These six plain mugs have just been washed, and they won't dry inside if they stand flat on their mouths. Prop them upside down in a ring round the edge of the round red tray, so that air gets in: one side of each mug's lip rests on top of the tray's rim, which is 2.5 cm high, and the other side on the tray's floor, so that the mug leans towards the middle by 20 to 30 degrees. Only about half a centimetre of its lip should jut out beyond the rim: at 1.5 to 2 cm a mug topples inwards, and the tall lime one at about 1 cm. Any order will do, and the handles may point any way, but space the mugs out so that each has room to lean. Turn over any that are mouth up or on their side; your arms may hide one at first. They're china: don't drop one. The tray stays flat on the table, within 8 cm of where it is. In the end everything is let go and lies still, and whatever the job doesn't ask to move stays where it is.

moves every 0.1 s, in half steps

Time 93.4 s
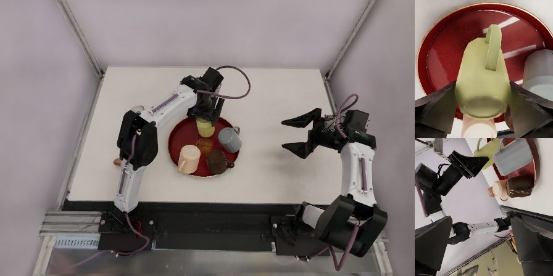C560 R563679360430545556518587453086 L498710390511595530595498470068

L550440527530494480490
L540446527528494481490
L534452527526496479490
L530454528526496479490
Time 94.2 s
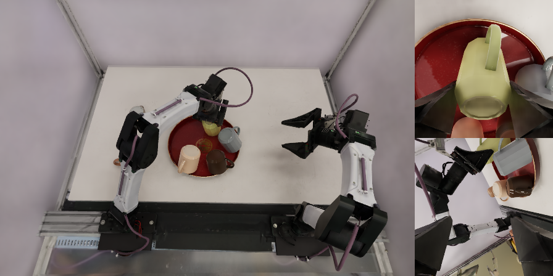C560 R563679360430545556518587453086 L503714392517591538596494471068

L534442529526498479490
L531442525522498482490
L526442522519498485490
L523444519517498485490
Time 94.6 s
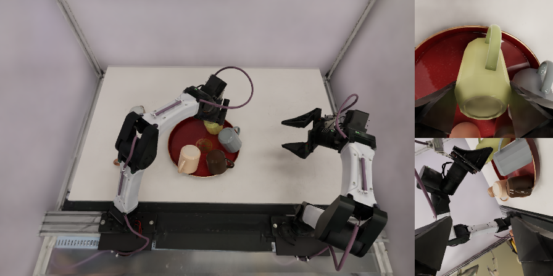C560 R563679360430545556518587453086 L504714393519589541595493471068

L521444517517498485490
L519444518517498485490
L518446516515498488490
L514454513512498491490
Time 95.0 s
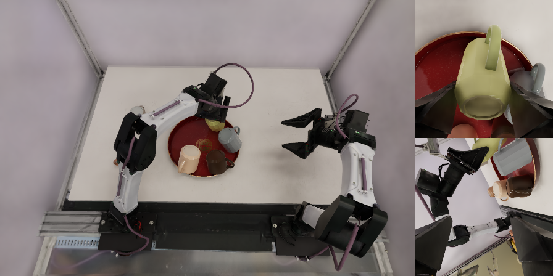C560 R563679360430545556518587453086 L506710395523586546595490471068

L508470508509500494490
L504488507
L503498505
hold
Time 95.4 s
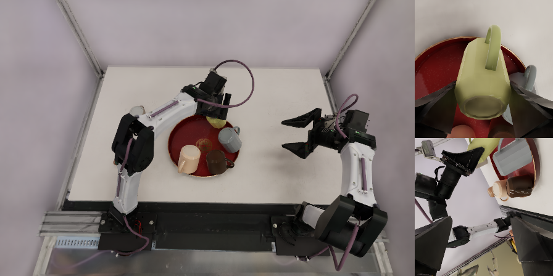C560 R563679360430545556518587453086 L507707395524584548595489471068

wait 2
L501504504503500497490
L504506507507500496490
L504514507507500496490
L500522502505500497490
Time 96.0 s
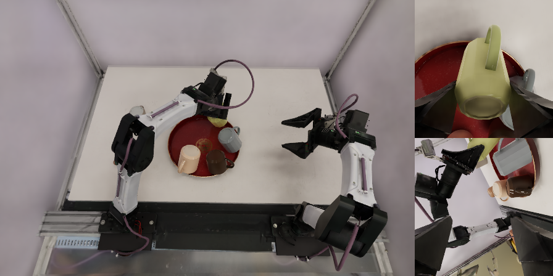C560 R563679360430545556518587453086 L508708397526582550595488471068

L500524498
L500522498
L500520498
L500512498
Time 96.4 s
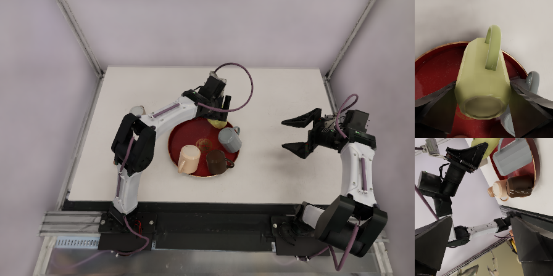C560 R563679360430545556518587453086 L508711397526582551595487471068

L497516497499500502490
L494520493
L494520493
L494522493
L494520491
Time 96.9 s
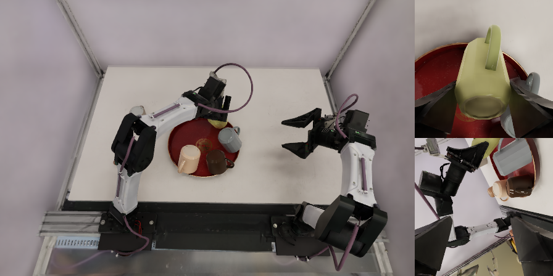C560 R563679360430545556518587453086 L508711397527581552595487471068

L494520491
L494518493
L494518493
L494516493
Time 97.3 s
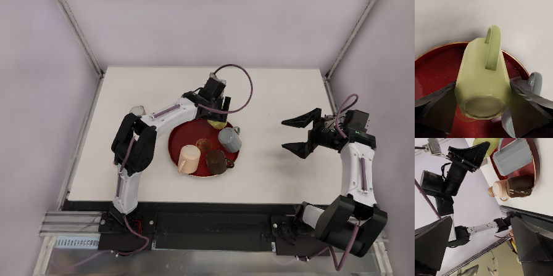C560 R563679360430545556518587453086 L508713397526582551595488471068

L497512495
L499506496
hold
hold
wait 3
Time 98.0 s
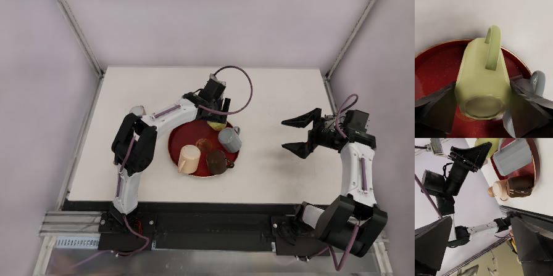C560 R563679360430545556518587453086 L508714396526582551595488471068

L500500500498500500519
L500500500498500500519
L500500500498500500518
L497504497
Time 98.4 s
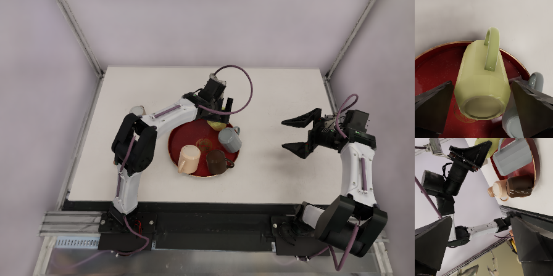C560 R563679360430545556518587453086 L508713396526582551595488471086

L495504497
L497504497
L497504497
L491462490498502500500
L485424481500502500500
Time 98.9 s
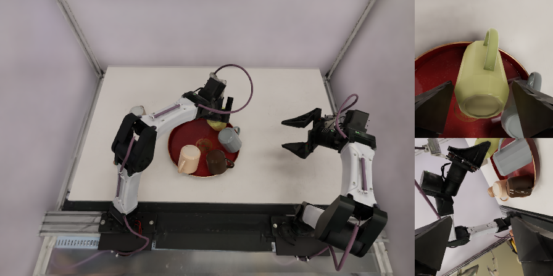C560 R563679360430545556518587453086 L508711396526582551595488471086

L468424456499500502500
L455432437
L451460428497498505500
L433502424492492510500
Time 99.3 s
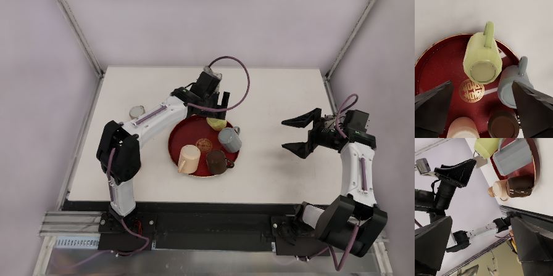C560 R563679360430545556518587453086 L504697390529579554594486470086

L423528431486486512500
L409542434485480512500
L422534452488482509500
L420524460492478508500
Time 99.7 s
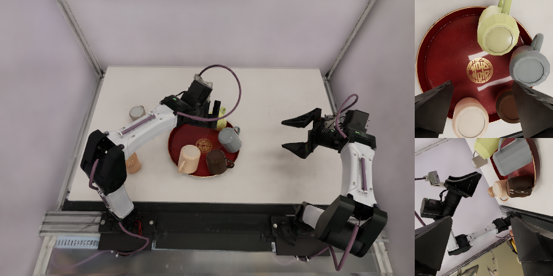C560 R563679360430545556518587453086 L495698380523582553596488475086

L413524466494474508500
L396532463490468509500
L412532469490472509500
L412532469490472509500
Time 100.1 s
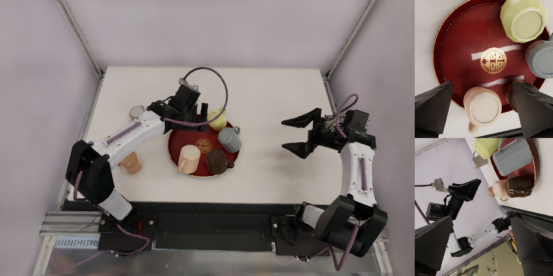C560 R563679360430545556518587453086 L485698376517582554598489485086

L411536467490470509500
L397542458488468511500
L413536466488472509500
L413532466490472509500
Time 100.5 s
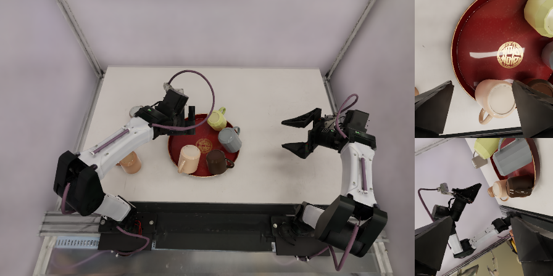C560 R563679360430545556518587453086 L473698372510583555599490498086

L410536463488470509500
L396544454486468512500
L412540461486472512500
L414536462486472510500
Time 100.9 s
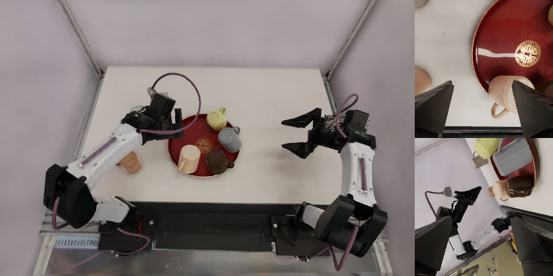C560 R563679360430545556518587453086 L462698368502583555599491510086

L414538460486472510500
L397544452484468510500
L414542456484474510500
L416538455484474510500
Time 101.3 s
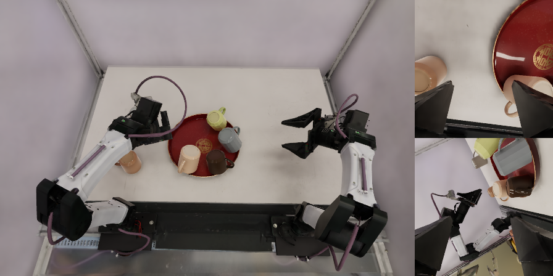C560 R563679360430545556518587453086 L452699365495584554597492522086

L414540456484474510500
L400544447482468511500
L416540453484474510500
L424540453484476508500
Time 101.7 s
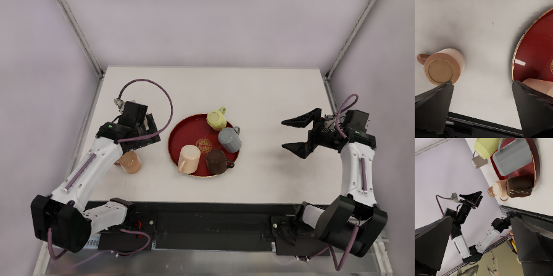C560 R563679360430545556518587453086 L440700360487585552593493535086

L430544454481480507500
L428548452479480505500
L436544452479482505500
L463540462480492503500
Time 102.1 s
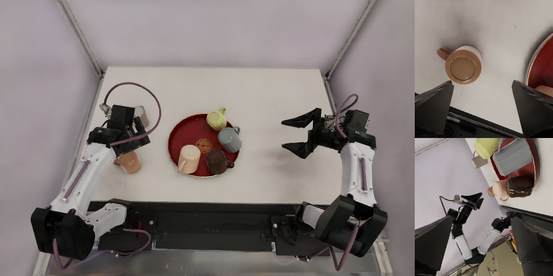C560 R563679360430545556518587453086 L431701357480585549589494546086

L475546465482496502500
L479550466482498502500
L479552466482496502500
L481546472486498502500
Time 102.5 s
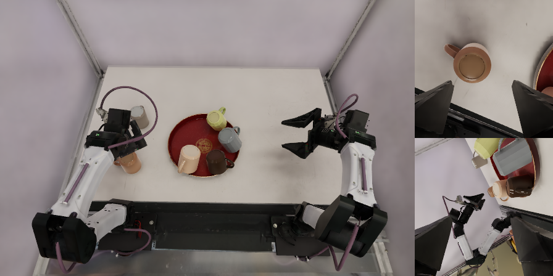C560 R563679360430545556518587453086 L428703354478586546587496549086

L483544475486498502500
L481544476488498501500
L484542479488498501500
L485540481490498501500
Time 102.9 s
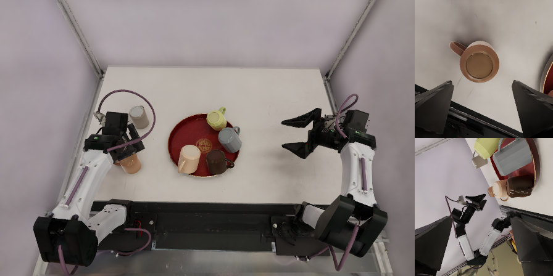C560 R563679360430545556518587453086 L425705352477587544586498551086

L490536486490500501500
L495534489490500501500
L498530490490500501500
L498530490489500499500
L498530490489500499500
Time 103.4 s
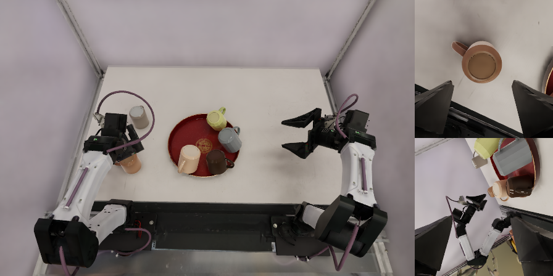C560 R563679360430545556518587453086 L424706351476587544586498551086

L498530490489500499500
L498528490490500501500
L500522494492502500500
L500512498
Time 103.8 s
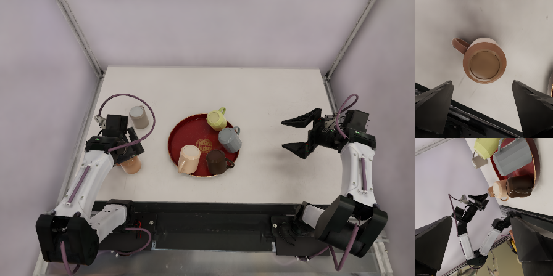C560 R563679360430545556518587453086 L424709350476588540586500551086

hold
hold
hold
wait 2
L500522506
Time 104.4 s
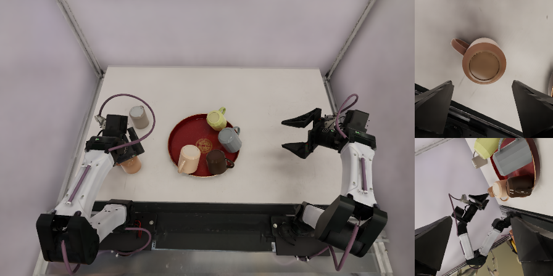C560 R563679360430545556518587453086 L424710350477589540586500550086

L500544515
L498558517502500500500
L497556521
L496544526508502498500
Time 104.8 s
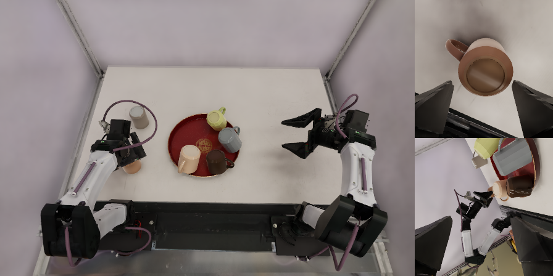C560 R563679360430545556518587453086 L424719350477590537586501551086

L495540530510502498500
L497534528508502498500
L498528523508502500500
L501514520508502500500
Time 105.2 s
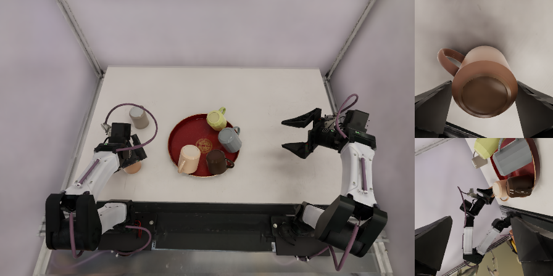C560 R563679360430545556518587453086 L423726352477589538586500550086

L500504516506500500500
L499498513506500500460
L501498510504500499460
L500496506502500500471
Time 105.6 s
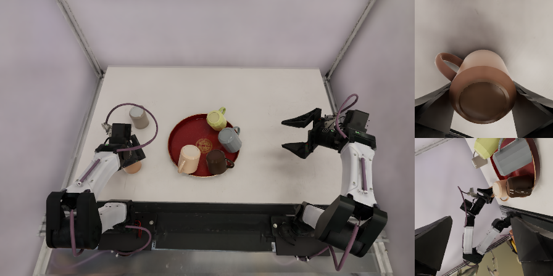C560 R563679360430545556518587453086 L423726354477589540587500550072

L500496506502500500474
L500496506502500500474
L500498506502500500474
L505452511504498501490
L511406518505498503490
L537394524499496513490
L558394533497494521490
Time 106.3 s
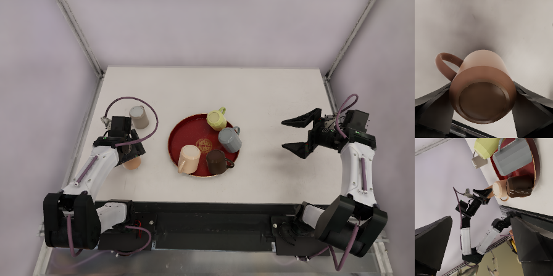C560 R563679360430545556518587453086 L426717357477588540587501549072

L563426521490492525490
L557456506487486528490
L547460507492480533490
L545454515501482535490
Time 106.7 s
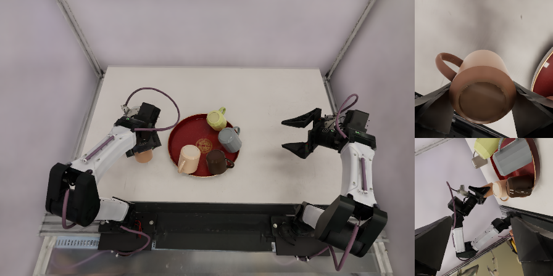C560 R563679360430545556518587453086 L439713360469589533588514546072

L552448528508486533490
L550446533513488534490
L548444535513490536490
L529450526514492530490
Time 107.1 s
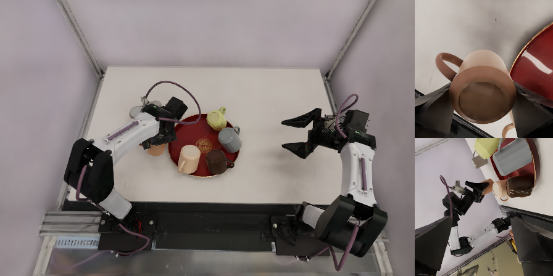C560 R563679360430545556518587453086 L452710366459585534586522547072

L530452528516494529490
L530452528516496531490
L545448538517500535490
L535454530518500529490
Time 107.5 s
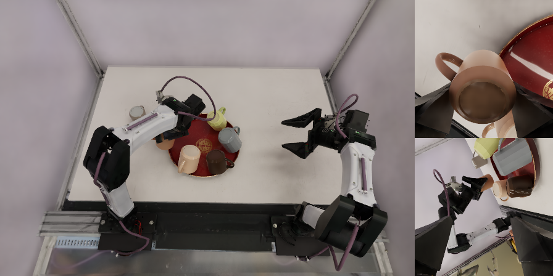C560 R563679360430545556518587453086 L461708372453580538584527547072

L527468524515500527490
L516476521515498527490
L521480526515500527490
L513478519514502521490
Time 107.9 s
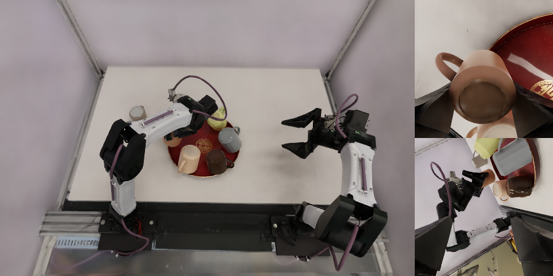C560 R563679360430545556518587453086 L467711375449576540583531546072

L505482511513500517490
L494480510512498514490
L495484512512498514490
L497488513512498514490
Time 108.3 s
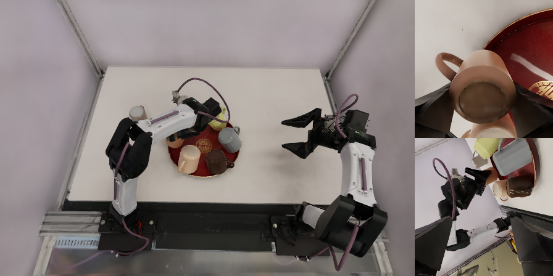C560 R563679360430545556518587453086 L469714376448576539582533546072

L497486513511498512490
L497482513511498512490
L499482513511500512490
L499482511511500512490
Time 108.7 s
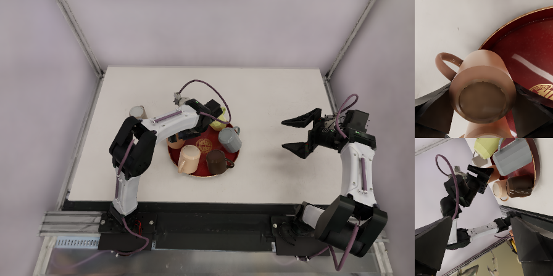C560 R563679360430545556518587453086 L470717377447575539582534546072

L499480511511500512490
L496474509513500511490
L496470507511500512490
L496466507511500512490
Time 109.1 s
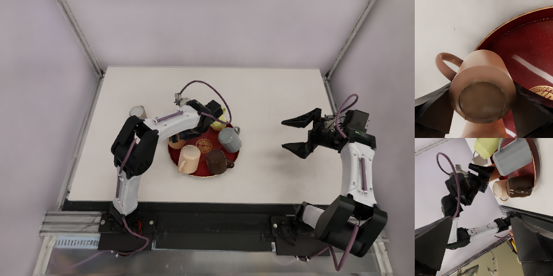C560 R563679360430545556518587453086 L470718377447576539582533547072

L493466506511500512490
L493466506511500512490
L493464504511500512490
L491466504511500512490
